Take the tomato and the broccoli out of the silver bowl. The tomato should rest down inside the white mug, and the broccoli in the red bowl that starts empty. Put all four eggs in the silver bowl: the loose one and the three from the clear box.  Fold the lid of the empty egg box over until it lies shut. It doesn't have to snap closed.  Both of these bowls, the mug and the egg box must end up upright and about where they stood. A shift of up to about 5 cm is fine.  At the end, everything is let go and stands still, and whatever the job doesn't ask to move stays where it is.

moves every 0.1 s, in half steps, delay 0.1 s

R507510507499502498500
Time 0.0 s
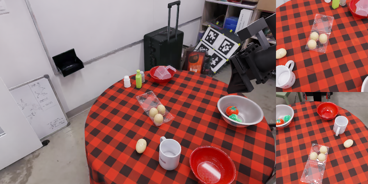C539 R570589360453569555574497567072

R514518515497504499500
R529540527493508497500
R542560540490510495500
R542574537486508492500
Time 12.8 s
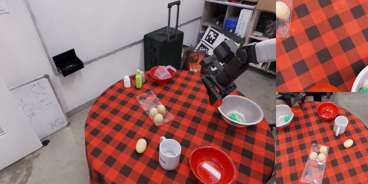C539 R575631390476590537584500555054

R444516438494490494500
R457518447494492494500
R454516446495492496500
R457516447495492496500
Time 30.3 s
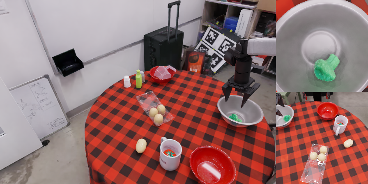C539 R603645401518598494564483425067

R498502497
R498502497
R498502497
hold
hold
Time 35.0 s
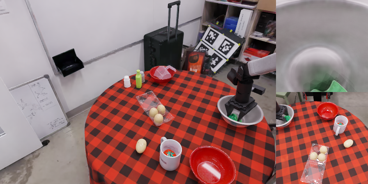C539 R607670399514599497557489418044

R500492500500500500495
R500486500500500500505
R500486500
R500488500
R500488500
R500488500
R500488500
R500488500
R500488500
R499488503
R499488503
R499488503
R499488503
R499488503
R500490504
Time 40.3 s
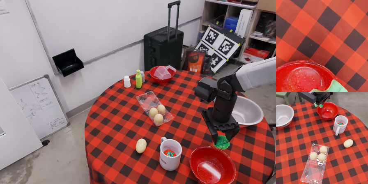C539 R569645348508599511599491513043

R467578448501462497500
R475592449498466494500
R485598457497472492500
R494596464497476492500
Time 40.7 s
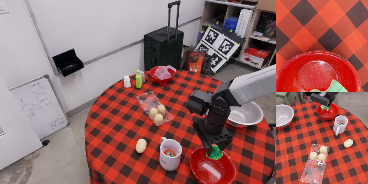C539 R562651341504599514595492530043

R502578473498482494500
R506570480498486494500
R508566483498488494500
R511568484497490492500
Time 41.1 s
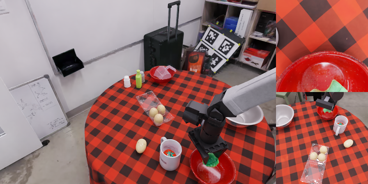C539 R560658339502599514593493535043

R518568479496490490500
R519562478496492490500
R519558478496492490500
R519556478496492490500
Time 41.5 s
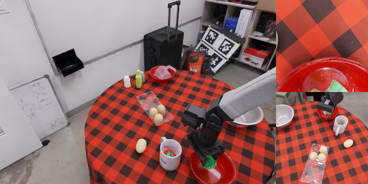C539 R559662340502599515593493536043

R519552478496492490500
R522546479495492489500
R524542478495492489525
R524540478495492489525
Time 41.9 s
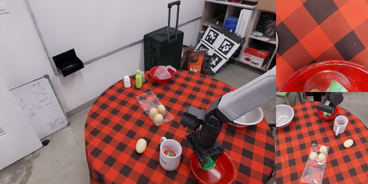C539 R559664340501599515593493536047

R524540478495492489517
R524540478495492489500
R522536479495494489500
R522524486496496490500
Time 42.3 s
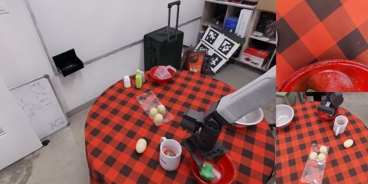C539 R559667338502599514592493538067

R516512492498498494500
R504500502
R495490508
R494484509
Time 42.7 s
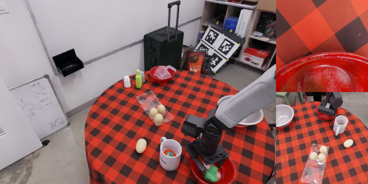C539 R563670336506599511591490540067

R495484508
R495484508
R495484508
R495484508
R494484509
R495484508
R494486506
R494486506
R496490505
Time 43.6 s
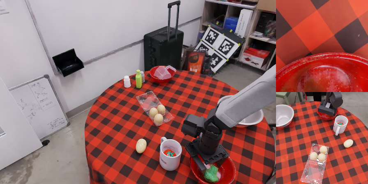C539 R562669336505599512591490540067

R498494501
hold
hold
R497498502
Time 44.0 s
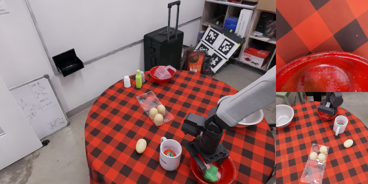C539 R562668336506599512591490540067

R495498503
R495498503
R495500503
hold
hold
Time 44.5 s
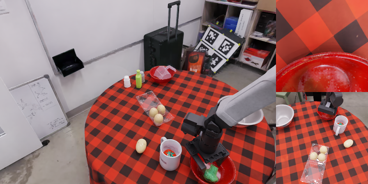C539 R562668336505599512591490540067

hold
R498490501
R497480502
R484454508502492503500
R474430514504484507500
R456410521509472514500
R447398524510460515500
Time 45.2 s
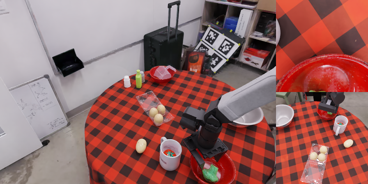C539 R559661339502599515590492542067

R438408525510452515508
R431420525510446515508
R430452523506448513505
R430476520504450510500
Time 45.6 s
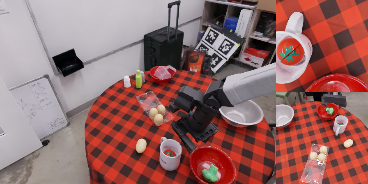C539 R547645347486596524581497559075

R438496513501456509500
R435518513499458506500
R432538512498458504500
R427544515499458506500
